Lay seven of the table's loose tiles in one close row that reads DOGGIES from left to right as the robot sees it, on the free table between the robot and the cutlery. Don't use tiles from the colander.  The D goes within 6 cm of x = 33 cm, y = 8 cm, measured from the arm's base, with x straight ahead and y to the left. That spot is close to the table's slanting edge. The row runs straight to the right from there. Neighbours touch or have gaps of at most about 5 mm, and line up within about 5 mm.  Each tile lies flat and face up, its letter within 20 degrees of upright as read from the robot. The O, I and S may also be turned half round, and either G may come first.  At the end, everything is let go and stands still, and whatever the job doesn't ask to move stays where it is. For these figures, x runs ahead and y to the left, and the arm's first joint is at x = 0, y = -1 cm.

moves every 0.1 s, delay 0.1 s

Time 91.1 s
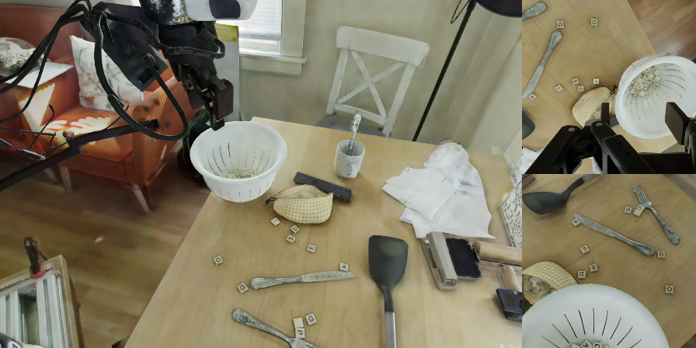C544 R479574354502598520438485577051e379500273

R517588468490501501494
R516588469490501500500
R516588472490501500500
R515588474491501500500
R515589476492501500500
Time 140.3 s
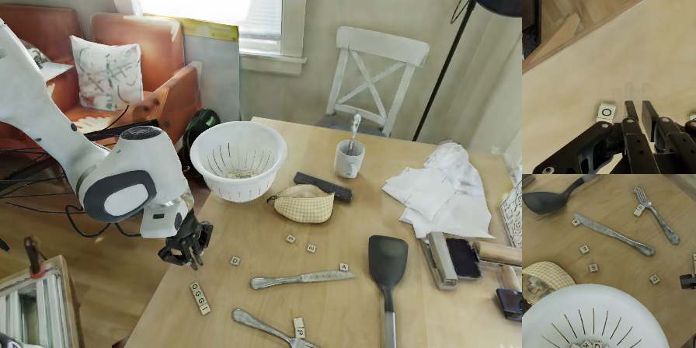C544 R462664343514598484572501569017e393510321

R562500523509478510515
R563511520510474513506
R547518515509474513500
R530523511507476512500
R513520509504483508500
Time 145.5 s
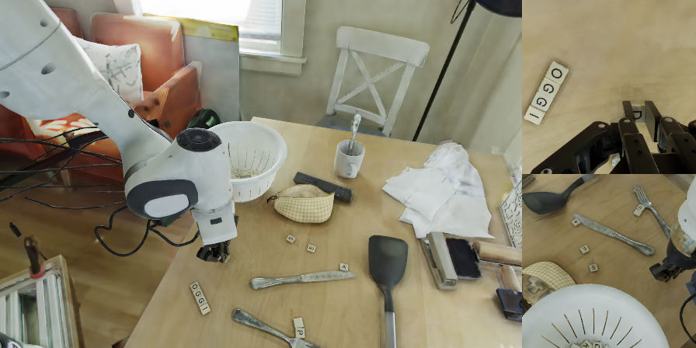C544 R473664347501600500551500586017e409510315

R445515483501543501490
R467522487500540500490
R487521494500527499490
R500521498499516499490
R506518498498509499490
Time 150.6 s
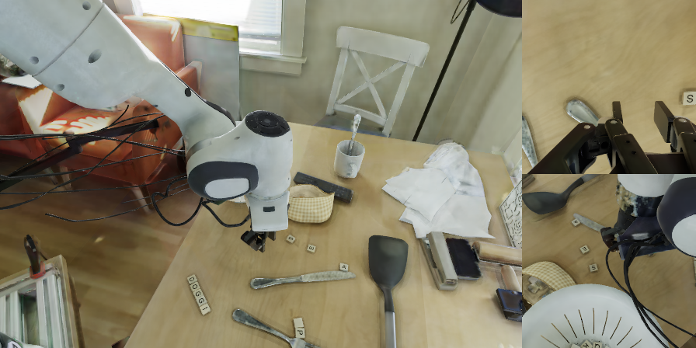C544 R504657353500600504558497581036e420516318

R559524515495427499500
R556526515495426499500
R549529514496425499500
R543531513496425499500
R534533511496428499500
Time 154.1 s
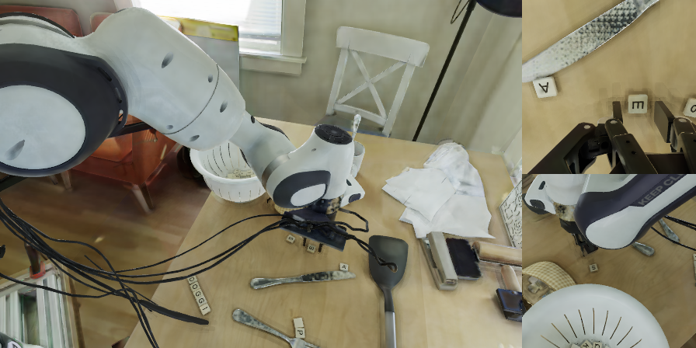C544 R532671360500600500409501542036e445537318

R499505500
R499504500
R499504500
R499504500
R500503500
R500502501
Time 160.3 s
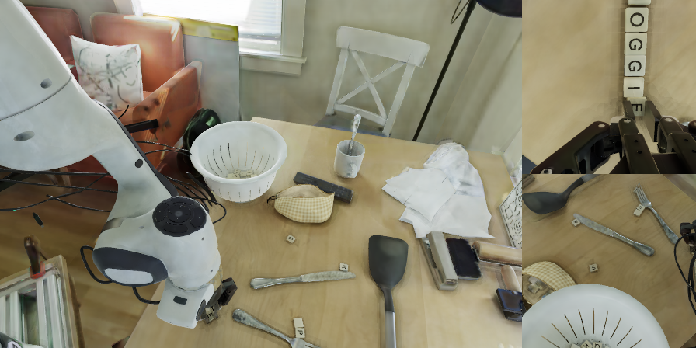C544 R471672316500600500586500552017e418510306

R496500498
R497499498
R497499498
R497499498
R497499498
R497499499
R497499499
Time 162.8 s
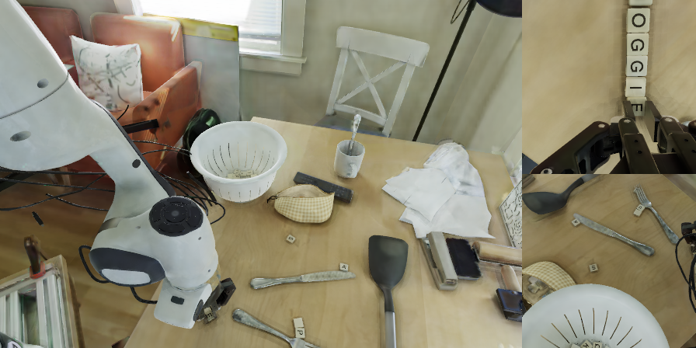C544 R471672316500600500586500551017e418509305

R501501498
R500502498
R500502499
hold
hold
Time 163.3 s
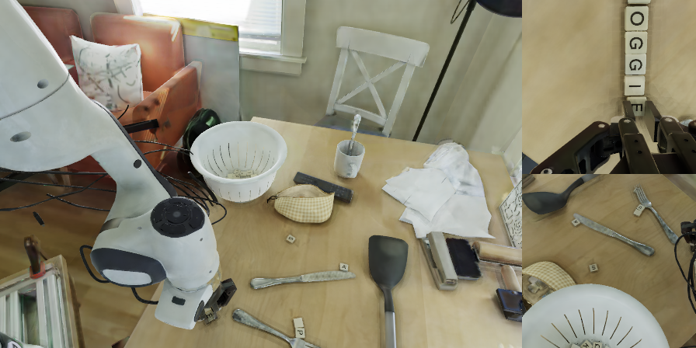C544 R471672316500600500586500550017e418509305

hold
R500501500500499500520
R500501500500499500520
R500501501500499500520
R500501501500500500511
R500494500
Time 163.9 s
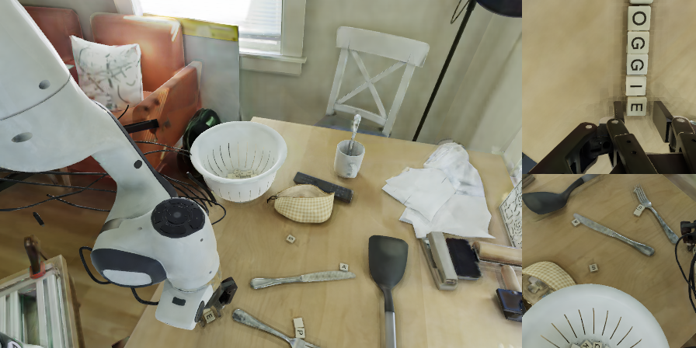C544 R471672316500600500586500551036e418509305

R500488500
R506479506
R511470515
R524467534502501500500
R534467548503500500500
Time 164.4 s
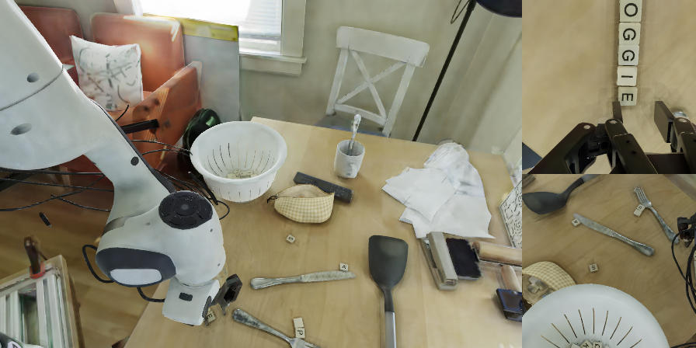C544 R474669316500600498584501554036e417509305

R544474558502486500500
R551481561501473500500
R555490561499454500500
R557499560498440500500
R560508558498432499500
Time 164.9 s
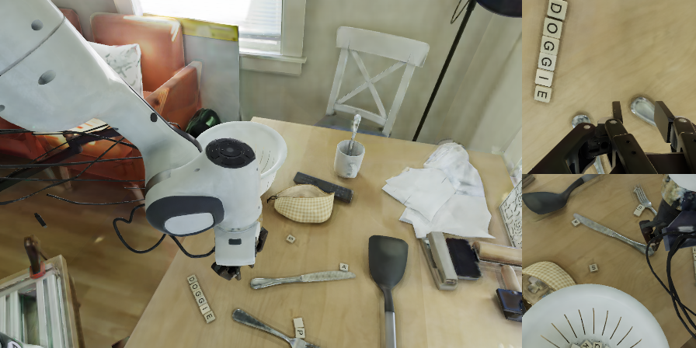C544 R491658338500600502563498578036e417510307

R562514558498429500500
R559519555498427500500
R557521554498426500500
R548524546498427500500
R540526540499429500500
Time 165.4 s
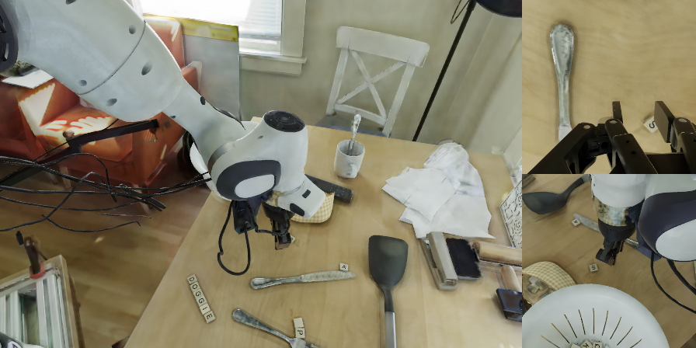C544 R510661358500600501475499597036e430521316

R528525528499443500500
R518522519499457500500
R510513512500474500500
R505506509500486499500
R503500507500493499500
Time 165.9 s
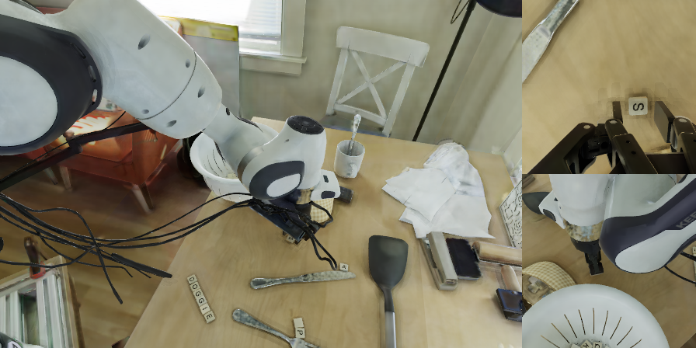C544 R519670366499600500424499564036e440531318

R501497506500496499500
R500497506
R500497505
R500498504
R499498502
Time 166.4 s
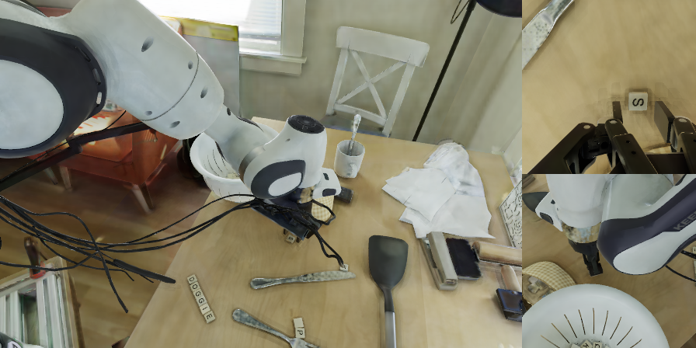C544 R519670367500600500421500561036e441532319

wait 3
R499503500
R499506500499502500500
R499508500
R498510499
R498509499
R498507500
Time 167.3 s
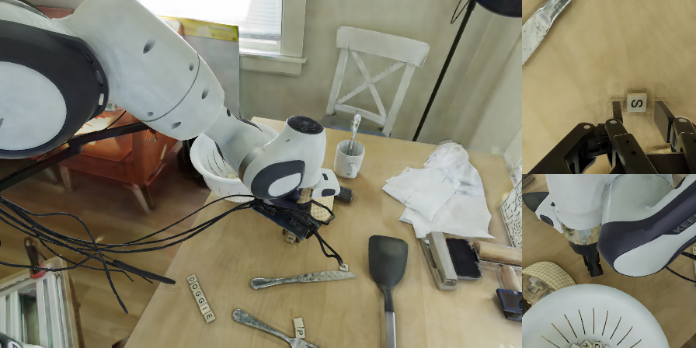C544 R519671367499600500420500560036e441532319

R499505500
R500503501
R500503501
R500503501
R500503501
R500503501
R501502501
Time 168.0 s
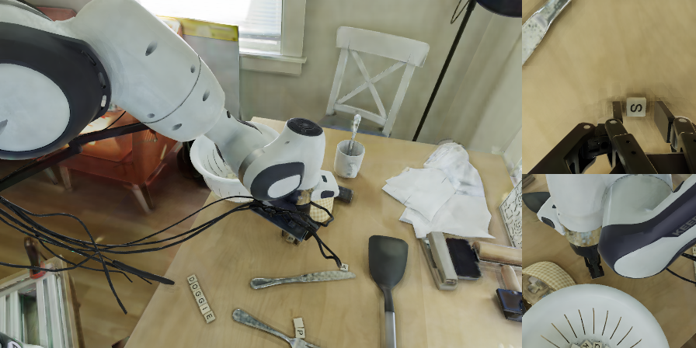C544 R518672367499600499421499561036e441533319

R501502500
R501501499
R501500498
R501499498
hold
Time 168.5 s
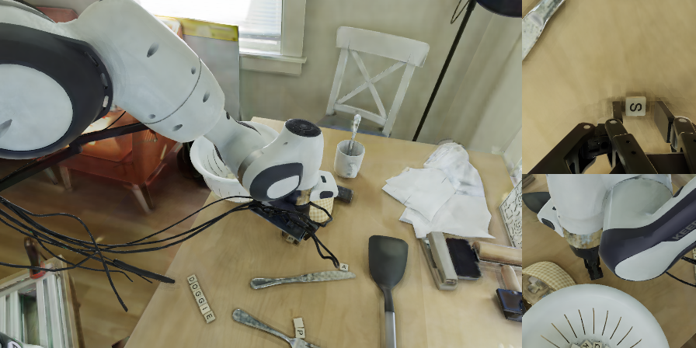C544 R519673367500600500421500562036e441533320

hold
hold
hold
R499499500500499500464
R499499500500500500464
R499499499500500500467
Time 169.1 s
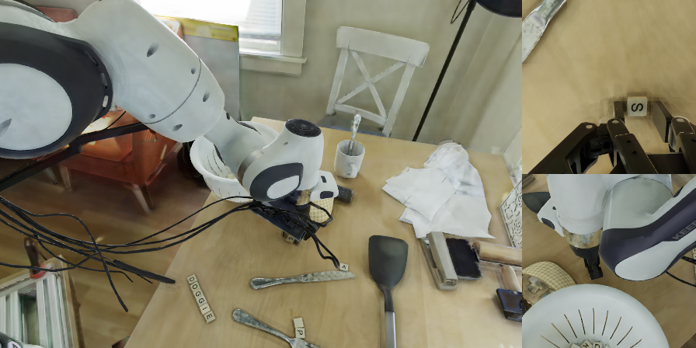C544 R519673367500600499421500562029e441533320

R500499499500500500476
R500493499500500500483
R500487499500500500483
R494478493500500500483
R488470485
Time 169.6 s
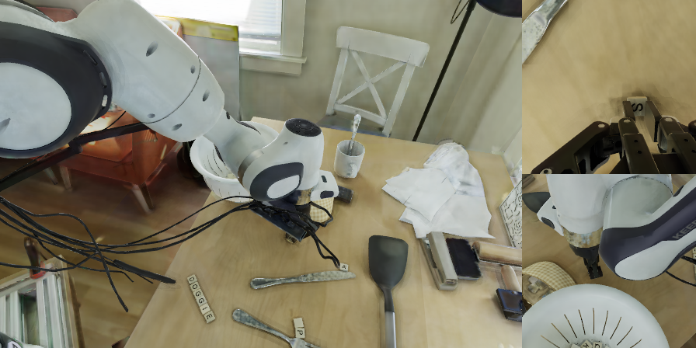C544 R519672367500600500421501562017e440532319

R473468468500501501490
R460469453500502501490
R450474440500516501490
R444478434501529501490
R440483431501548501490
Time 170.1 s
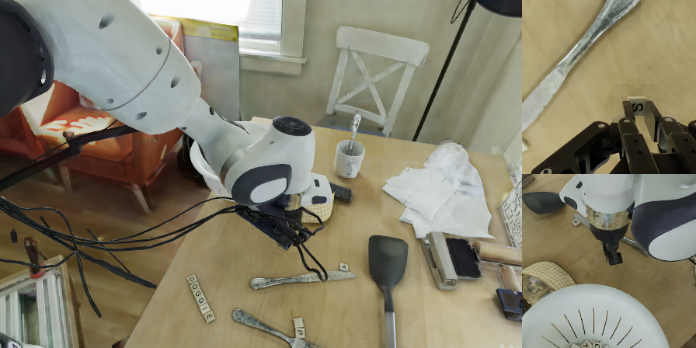C544 R511665354501600498427501569017e434522313

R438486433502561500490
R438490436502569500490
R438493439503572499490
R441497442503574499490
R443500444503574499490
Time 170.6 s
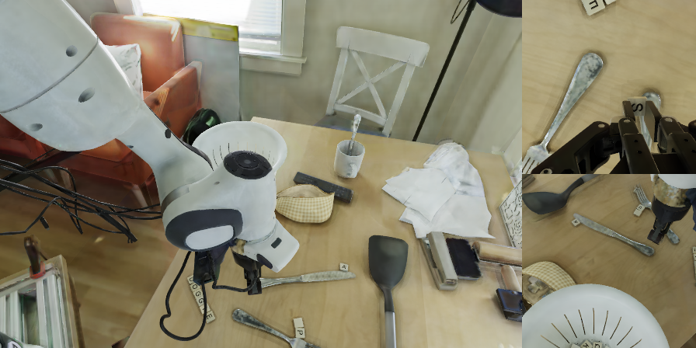C544 R492663327500600497498503600017e422511304

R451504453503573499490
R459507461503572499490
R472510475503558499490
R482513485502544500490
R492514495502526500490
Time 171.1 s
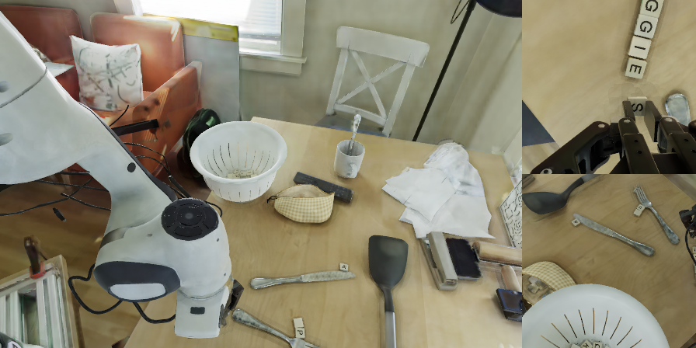C544 R476667309500600499575501566017e417507299

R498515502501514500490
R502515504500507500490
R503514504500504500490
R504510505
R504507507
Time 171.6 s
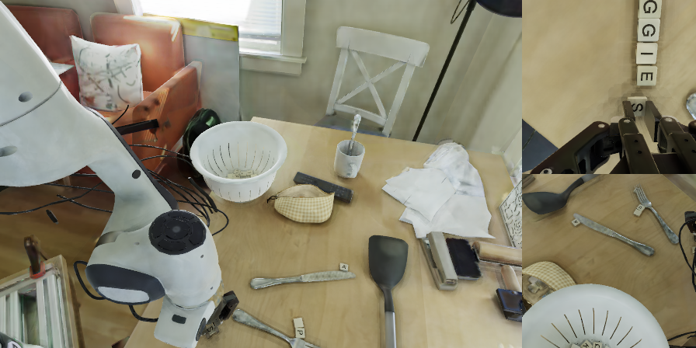C544 R473671308500600500586500552017e419508301

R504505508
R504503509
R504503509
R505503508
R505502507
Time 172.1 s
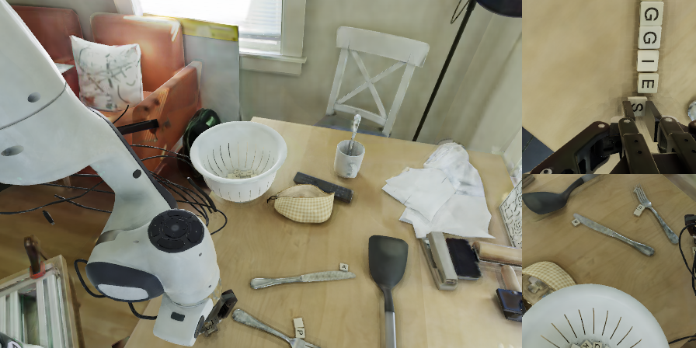C544 R472672310500600499585500552017e419509302

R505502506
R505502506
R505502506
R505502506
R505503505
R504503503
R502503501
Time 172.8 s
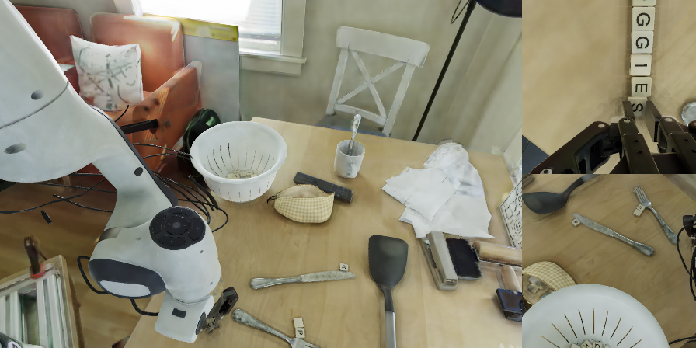C544 R473672311501600500586499551017e419509302

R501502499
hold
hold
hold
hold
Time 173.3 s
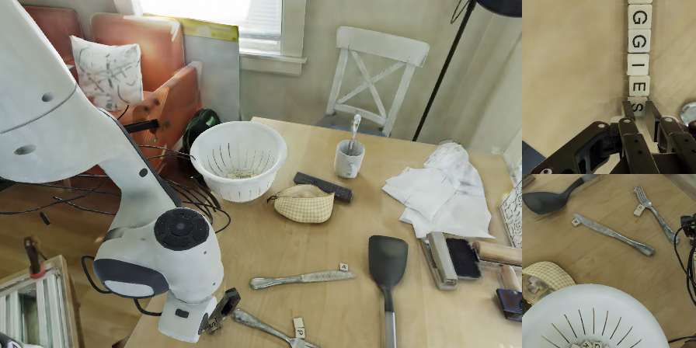C544 R473673311500600500586500550017e421510303

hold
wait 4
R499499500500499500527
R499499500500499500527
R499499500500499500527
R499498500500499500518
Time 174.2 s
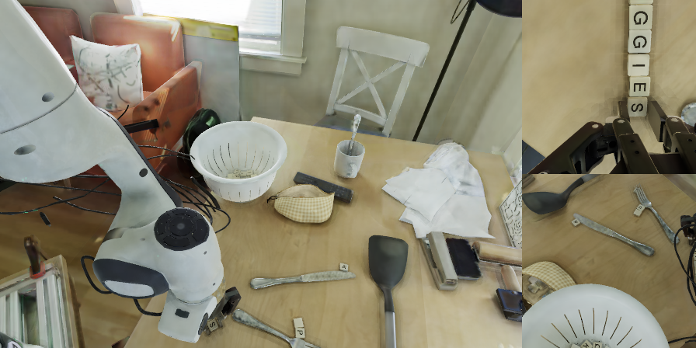C544 R473673311500600500586500551030e420510303

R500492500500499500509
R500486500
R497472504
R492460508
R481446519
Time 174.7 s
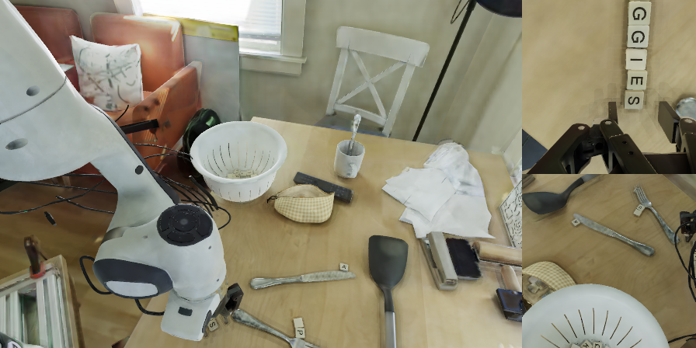C544 R474669311500600498585501553044e417508300

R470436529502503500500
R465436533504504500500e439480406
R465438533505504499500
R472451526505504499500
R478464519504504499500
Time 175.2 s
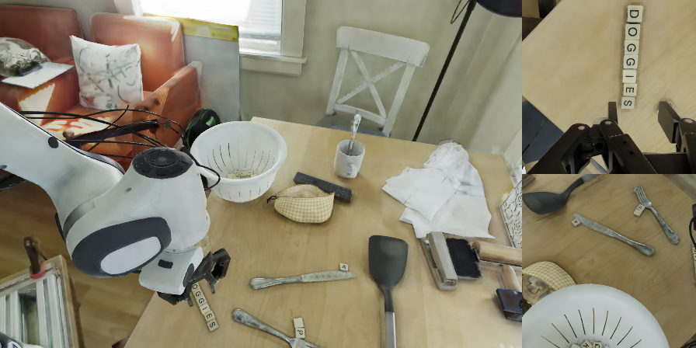C544 R468650319499600498584502554044e401501279

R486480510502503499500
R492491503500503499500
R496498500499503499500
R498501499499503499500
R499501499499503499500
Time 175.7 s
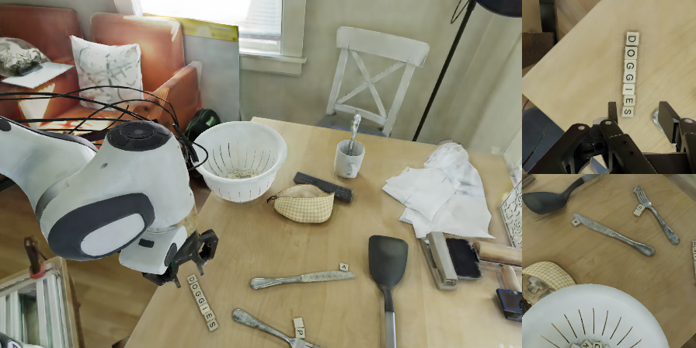C544 R463643323499600501585501553044e393501268

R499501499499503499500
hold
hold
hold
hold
